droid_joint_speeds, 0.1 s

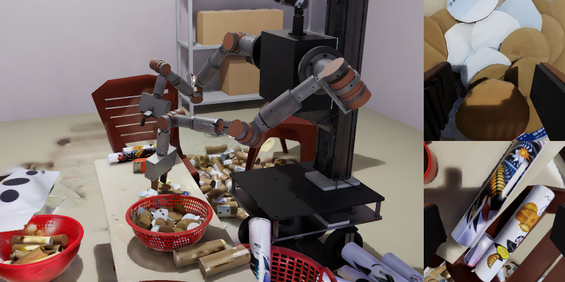R joints -79 52 103 -119 41 115 -21, 463 -453 162, 30 -1 -95, 63 -75 20, 72. L joints -138 -107 144 -43 -35 71 -9, 528 -27 64, 5 -26 -97, -77 -62 12, 50. Camera 944 1739 902, -32 -88 -34, -94 34 0

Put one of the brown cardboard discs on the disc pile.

[0.00, 0.00, 0.00, 0.00, 0.00, 0.00, 0.00, 0.00, -0.14, -0.32, 0.09, 0.58, 0.12, -0.16, -0.03, 0.33]
